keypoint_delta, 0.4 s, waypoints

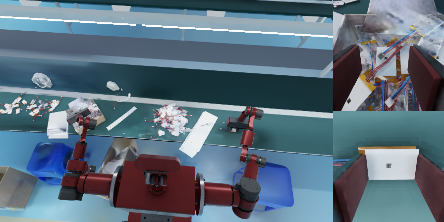R 559 1312 655, 0 100 0, 99 0 -14, 42. L -676 1203 739, -47 63 61, 79 0 61, 41. Camera 1335, 1 84 53, 100 -1 0

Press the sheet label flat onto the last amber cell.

R500507500505499499496499501 L500500500504500503496500497
